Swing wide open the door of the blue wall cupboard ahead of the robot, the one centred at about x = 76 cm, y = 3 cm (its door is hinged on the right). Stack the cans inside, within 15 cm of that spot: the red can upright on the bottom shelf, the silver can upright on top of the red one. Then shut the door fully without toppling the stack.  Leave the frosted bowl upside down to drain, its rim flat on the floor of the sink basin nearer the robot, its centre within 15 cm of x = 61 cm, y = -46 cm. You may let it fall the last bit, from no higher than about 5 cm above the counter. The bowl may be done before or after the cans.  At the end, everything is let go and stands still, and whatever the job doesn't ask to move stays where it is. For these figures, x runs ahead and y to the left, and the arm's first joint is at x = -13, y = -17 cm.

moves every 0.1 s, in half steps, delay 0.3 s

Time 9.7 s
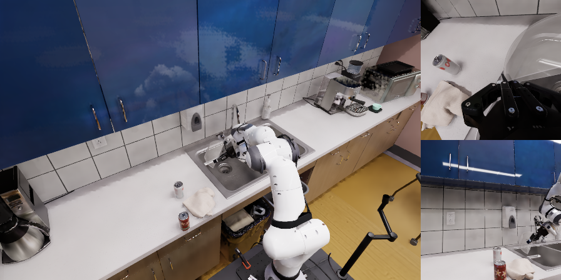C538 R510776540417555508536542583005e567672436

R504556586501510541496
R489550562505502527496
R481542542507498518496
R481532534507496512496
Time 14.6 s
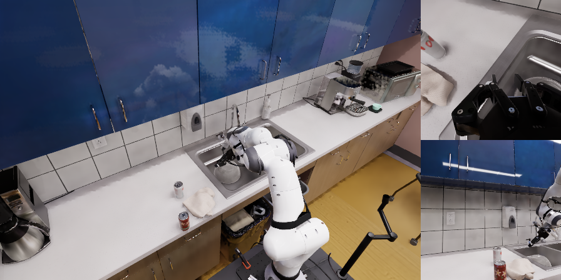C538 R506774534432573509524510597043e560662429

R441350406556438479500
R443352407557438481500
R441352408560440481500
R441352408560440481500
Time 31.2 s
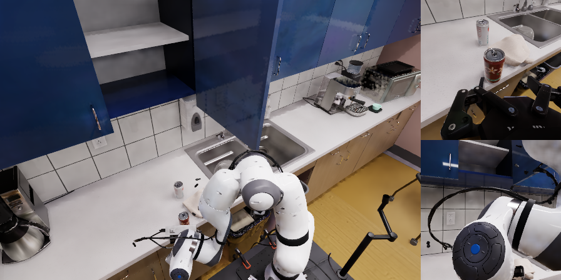C538 R470777419498551586600496505088e537644380

R471480509511498509500
R477486507508500509500
R485492504505500506500
R493498504
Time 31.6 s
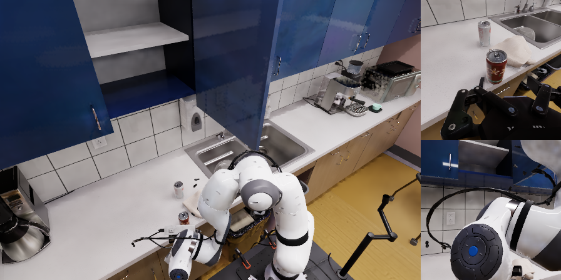C538 R468776420497549587600498505088e536644380

hold
hold
hold
hold
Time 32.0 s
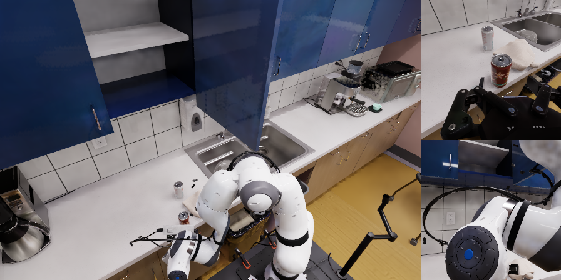C538 R466775420495547588600500505088e535645380

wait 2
R500512521
R498522541
R497540568
R495554588
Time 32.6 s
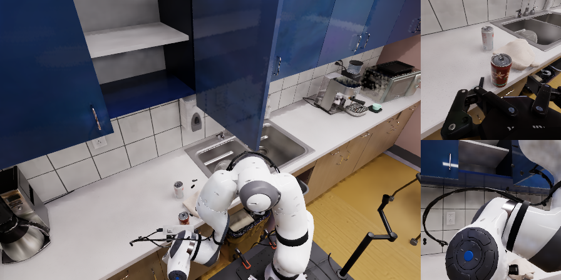C538 R466775421495546588600500505088e535646380

R495558580494502500500
R494556570492502499500
R492544546492500499500
R492532528493500501500
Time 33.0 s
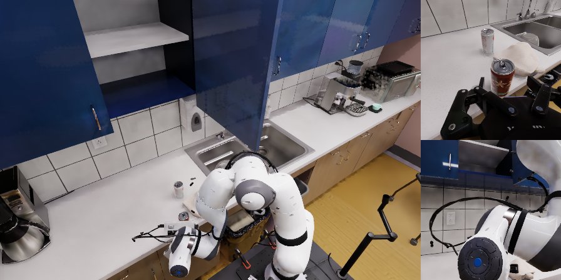C538 R466779432495544590600500505088e532648384

R491522511493500501500
R493514501493500501500
R495512497493498501500
R497510497493498501500
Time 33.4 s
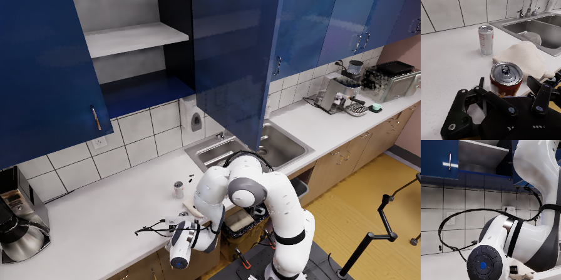C538 R466783439496544590600499504088e530651388

R497510497493498501460
R499510496493498501460
R500508500496500501460
R501504502496500501460
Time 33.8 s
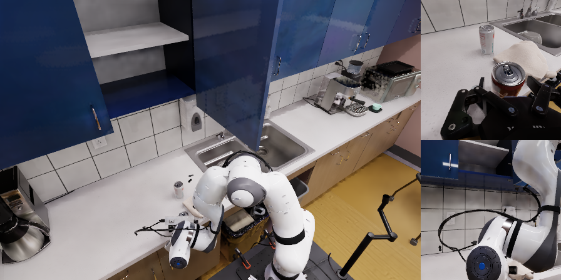C538 R465784439496545589600499505086e529652388

R501502502497500500460
R500500500500500500460
R502500499500500500460
R502500499500500500460
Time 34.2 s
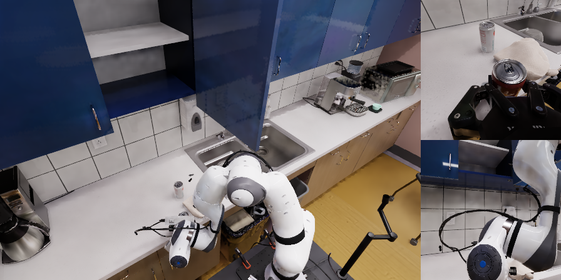C538 R465785439496546588600500505059e529652388

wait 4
R502476496
R503452495
R507406499
R514360504
R523314515
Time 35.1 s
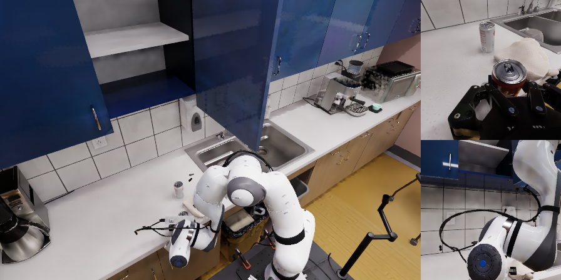C538 R465785439495547588600500505059e531650388

R528286521
R534274529503496497490
R540274532503492497490
R542280535503488497490
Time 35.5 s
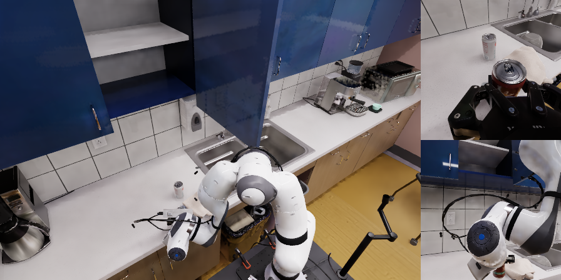C538 R463767441495548588600501505059e542643383

R544286536503486497490
R541290539502480496490
R536294540502478496490
R529296544500472497490
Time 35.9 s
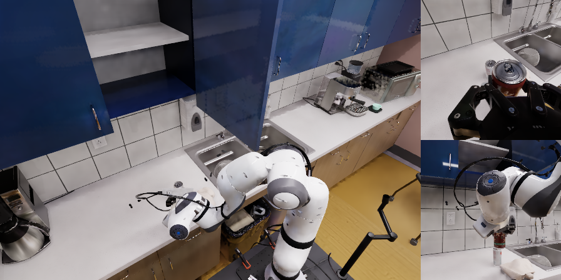C538 R465733448489547587599501512059e565633371

R525300545502470499490
R517302548502468499490
R508304550502466499490
R495304556502466499490
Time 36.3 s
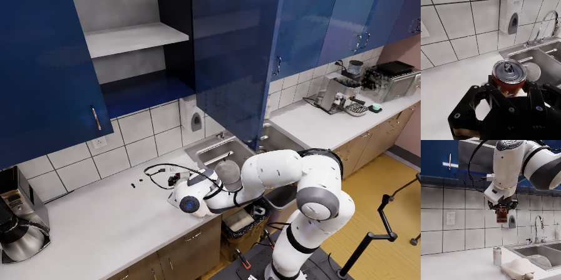C538 R467705456476547585596501527059e583631362

R486306561502468499490
R477310569502472499490
R468316571500474497490
R459320576500480497490
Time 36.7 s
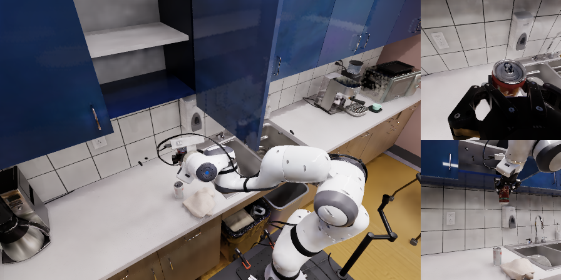C538 R468680463463547581591501541059e592632360

R453326581499484496490
R445332590499492496490
R442338599499500493490
R439352601499508493490
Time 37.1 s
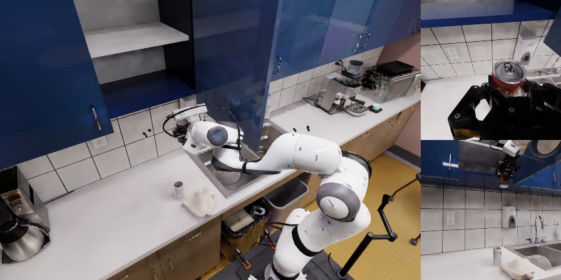C538 R467653474454545576586502551059e593632365

R433362601498510494490
R435388591496512493490
R439410580496512493490
R445438559496510493490
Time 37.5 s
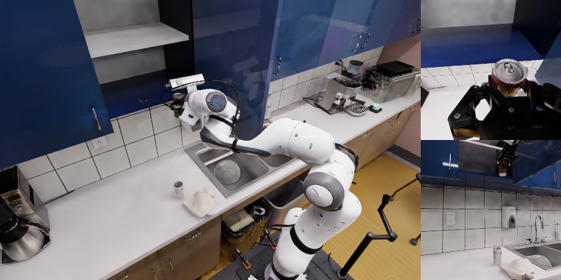C538 R463628489456544578587502549059e583631373

R454456541496506495490
R463474521496502495490
R472486508496500495490
R480494498495500494490
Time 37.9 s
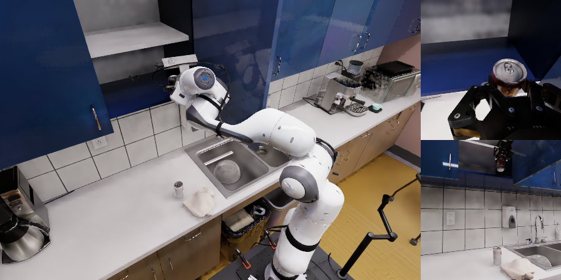C538 R458619498460544580590501544059e573632378

R485498494493500495490
R486500493493500495490
R485502492493498495490
R486502493495498497490
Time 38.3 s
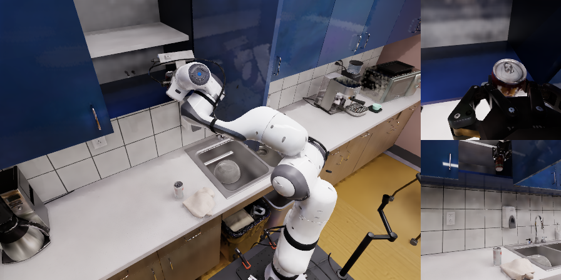C538 R457617501461544581590500544059e568632380

R489502496
R494502500
hold
hold
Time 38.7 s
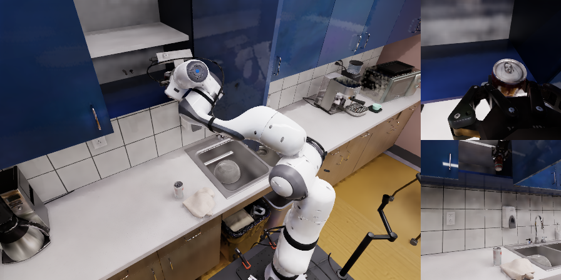C538 R455617499461547579590500544059e567633381

hold
hold
hold
hold
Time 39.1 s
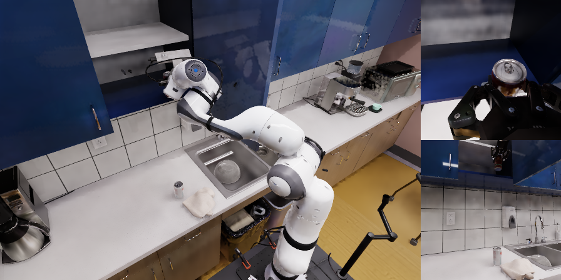C538 R455617500461547579590500544059e566633381

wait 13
R496494511500502500490
R492484525500504500490
R482476550500506500490
R472470576502508499490
R462482595503508497490
R454496601506508498490
R452512592506506498490
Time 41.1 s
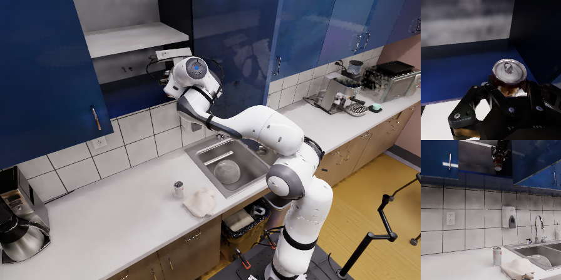C538 R455615502461548579590502544059e563634383

R456520581506506498490
R465522564506504498490
R473518552506502500490
R479514541506500500490
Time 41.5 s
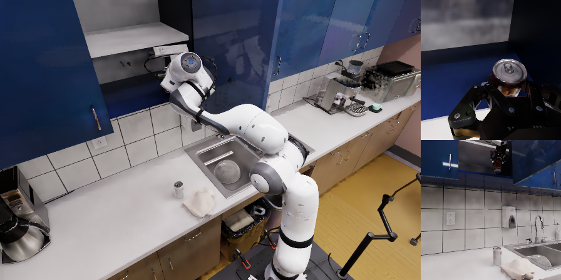C538 R450619514464549579591501541059e553638389

R486512533507500502490
R488508526507500502490
R490508522506500500490
R491512518
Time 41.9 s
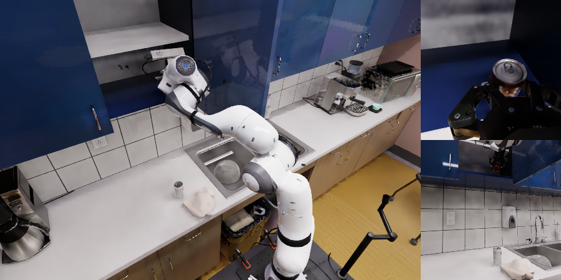C538 R448622517464549579591501541059e550640392

R493514519
R494510518
R496510517
R496510517
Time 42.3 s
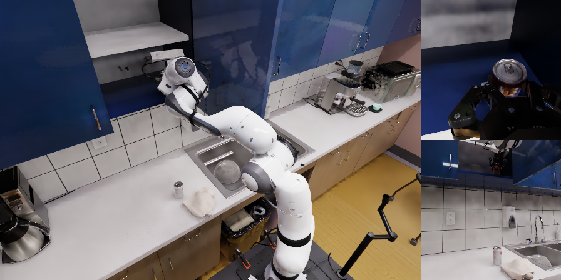C538 R447623518464549580591500541059e549641392

R496510517
R496510517
R496510517e502504512
R497510515e502504512
R498510513
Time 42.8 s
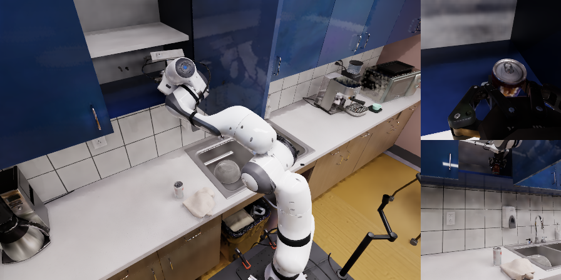C538 R447623518464548580591500541059e549641393

R499510508
R497510503
R497510500
R497510500
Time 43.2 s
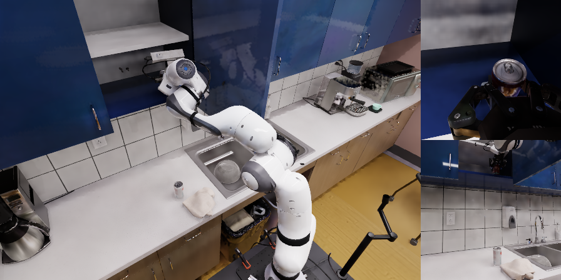C538 R447623520463547581591500542059e550641394

R499510498499502498530
R502510499497502500530
R509510479497502500530
R521504459500502500522
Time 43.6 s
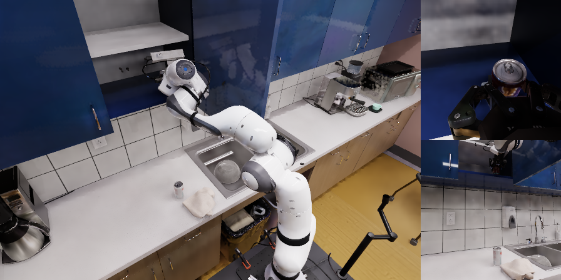C538 R447623520464546581591500541059e550641394

R536492425500500500514
R549486393500498503505
R554492384497498503500
R557500384
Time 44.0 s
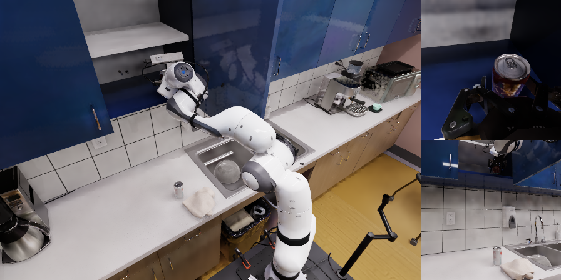C538 R447626519466547582592499539088e552640392

R547540395494506500500
R539576404492512496500
R527624414491518492500
R520654421489524491500
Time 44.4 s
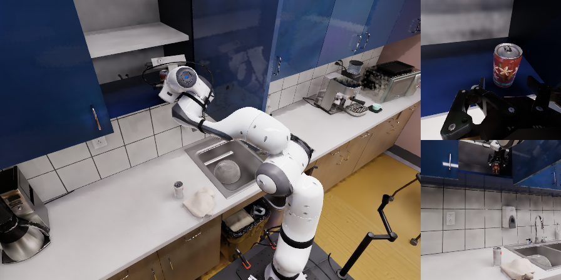C538 R451625506466546582592499539088e560635384

R516670432491528492500
R514672439494530492500
R513670447496530493500
R512666456500530494500
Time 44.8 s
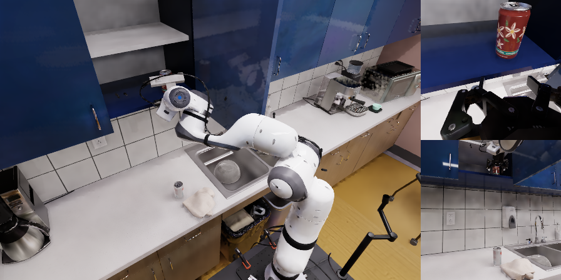C538 R451647496477551583596496529088e565633380

R509664464505530493500
R505664469509530495500
R502662472510528497500
R501660473514528498500
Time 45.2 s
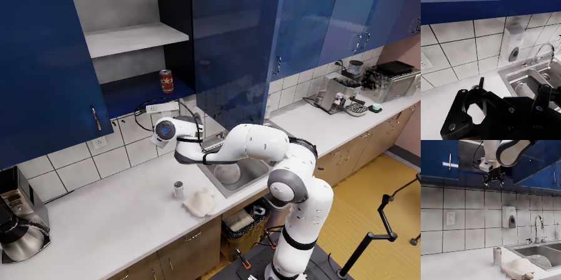C538 R451676488491552585598492516088e562634379

R502656475517526499500
R501656476521524500500
R499654474523522502500
R498654473524522503500
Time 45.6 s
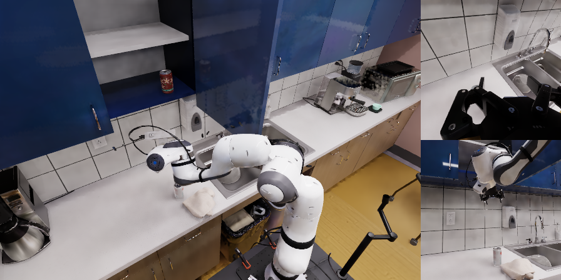C538 R450705484503548587599489503088e552637382

R498652470525520505500
R495650470526518507500
R495650470526516507500e398580515
R494648471528516508500e397592514
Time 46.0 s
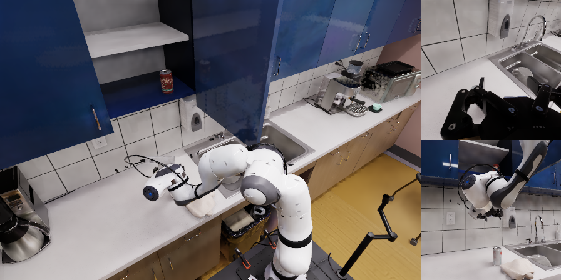C538 R450733478511541591599490492088e539644384

R489638475526514509500
R485630482525512508500
R481606490522510508500
R481586495519508507500
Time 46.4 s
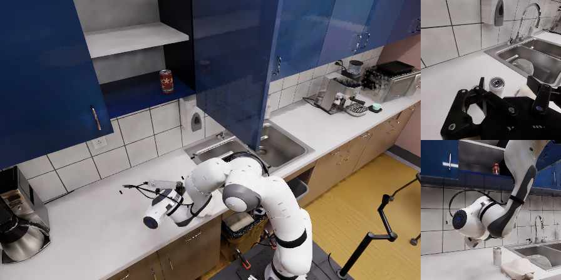C538 R452760471517532593599494485088e525655386

R481552505516506507500
R482526515515506506500
R481498518513504502500
R483480517510504502500
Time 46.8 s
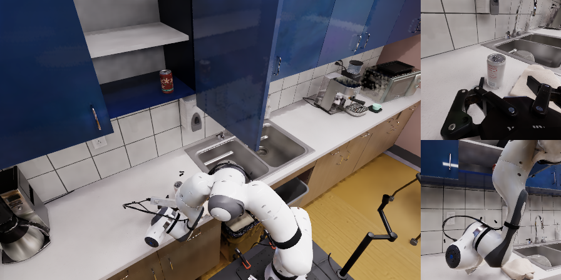C538 R453781468519527594598497481088e514668387

R484472516510502502500
R488468513510502502500
R489470512508502501500
R491470511508502501500
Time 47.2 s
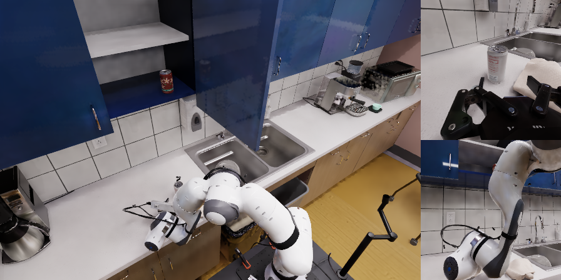C538 R452783469520526595598498480088e511672387

R492476509506500500500
R494484505
R497490503
R499494498
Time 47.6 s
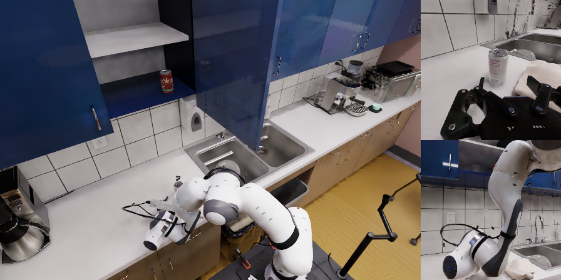C538 R451780470521523595598500479088e511672387

hold
hold
hold
hold
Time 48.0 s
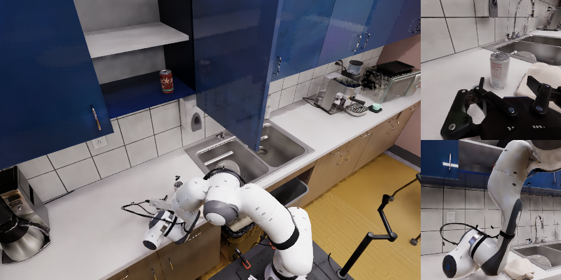C538 R450779470520522595598500479088e511672387

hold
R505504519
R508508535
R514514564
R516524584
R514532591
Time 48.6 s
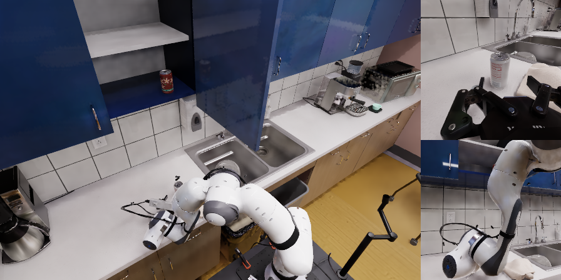C538 R451779472520521596598500479088e511673387

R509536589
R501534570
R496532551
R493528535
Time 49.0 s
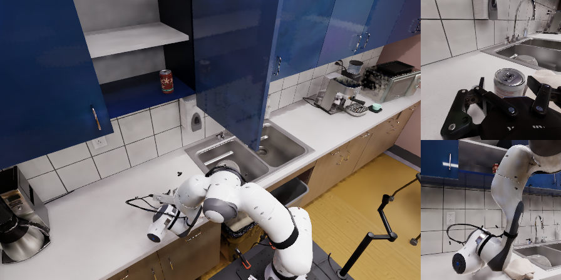C538 R454779484521520596598499479088e512674391

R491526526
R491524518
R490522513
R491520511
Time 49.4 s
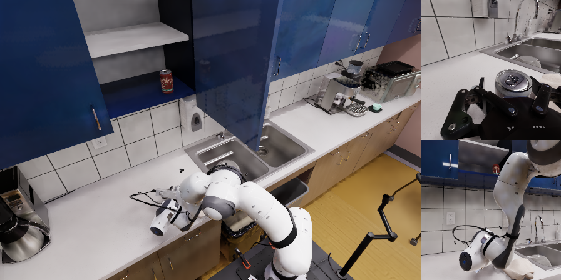C538 R455781490521520596598499479088e512676394

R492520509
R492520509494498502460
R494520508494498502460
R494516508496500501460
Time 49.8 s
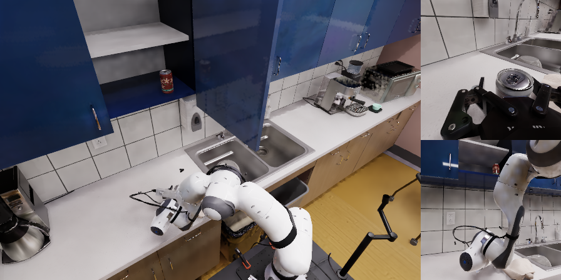C538 R455781490521520596598499479088e512677394

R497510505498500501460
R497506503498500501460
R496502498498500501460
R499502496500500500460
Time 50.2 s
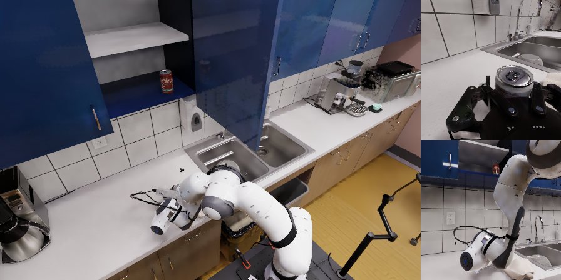C538 R455783492521522595598500479058e511677395

R499502496500500500460
R499502496
R499502496
R499502496
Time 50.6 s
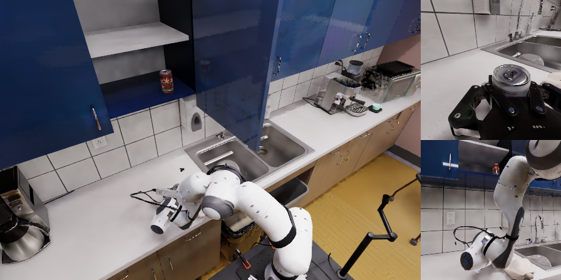C538 R454783492520522595598500479057e512677395

R500502494
R501480492
R501456489
R501410483
R506366482
R514316483
R527286480
R540272476500502500490
R550272476499500498490
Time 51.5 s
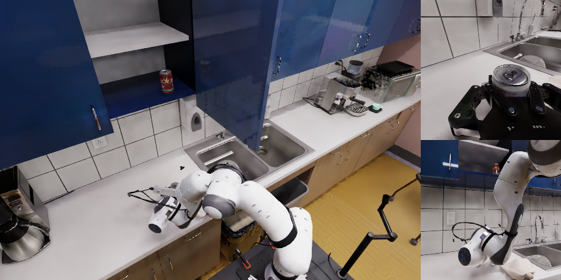C538 R450774491518522596598500481057e515671394

R556278476499496498490
R557286478497494497490
R557294481496490498490
R554298486496486498490
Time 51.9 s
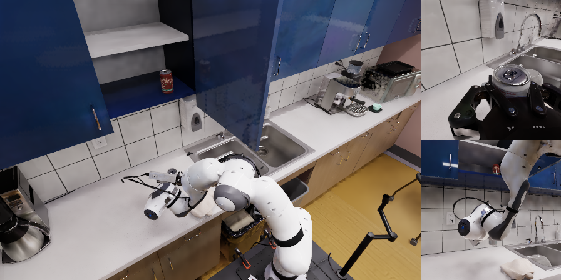C538 R450743491516521596599501483057e526656390

R552302490497482500490
R550302494497478500490
R549302496499472498490
R549302496499468498490
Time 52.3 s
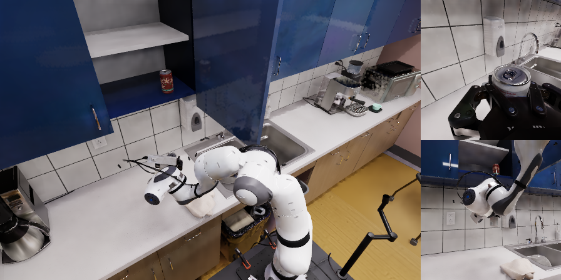C538 R452713490510522597599500489057e542642384

R547302494499466498490
R547304494500466500490
R545306494500466500490
R542310494500466500490
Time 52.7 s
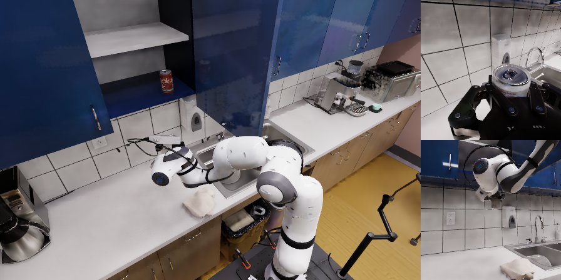C538 R454680491494522597600500507057e561634379

R536312496499468498490
R530310498497470500490
R524310503497472500490
R518310509497474503490
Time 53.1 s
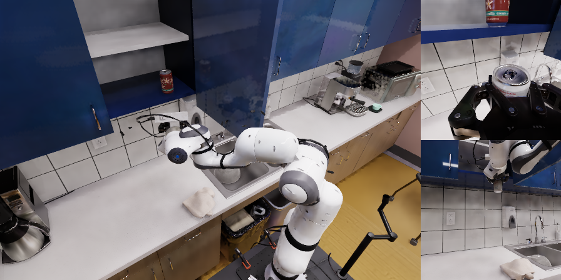C538 R457655491478521595597499523057e573631375

R511310517497478503490
R504310523498480501490
R493322535498482501490
R482336547498486501490
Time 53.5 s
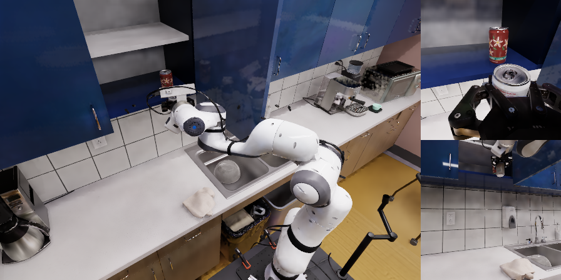C538 R460627491465522591593499536057e579631374

R471370559501490502490
R462398566
R459432560
R463454552
